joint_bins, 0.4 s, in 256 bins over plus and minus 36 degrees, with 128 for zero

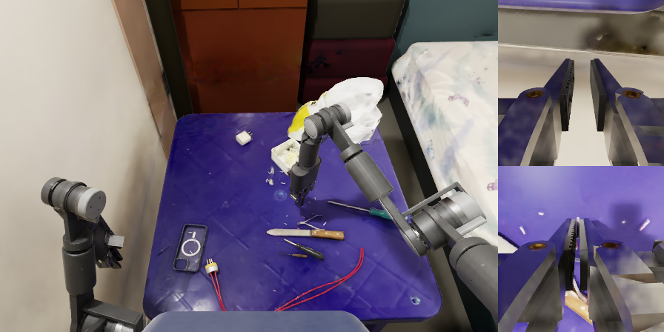R joints -31 92 55 -55 29 106 -9, 575 -132 55, 1 1 -100, 64 -77 0, 3. L joints 49 98 -77 -109 -6 151 66, 370 381 96, 0 0 -100, -100 -7 0, 14. Camera 12 -4 957, 62 3 -79, 0 -100 -3

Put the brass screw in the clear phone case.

127 152 73 117 153 63 117 0 128 128 128 128 128 128 128 56
